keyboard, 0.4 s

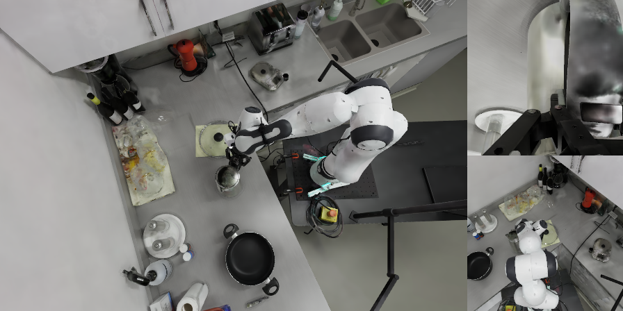R 4 1117 304, -22 86 -47, 90 -2 -44, 40. Camera 1322, 0 95 31, 100 0 0

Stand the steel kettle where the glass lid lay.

> f9 x40
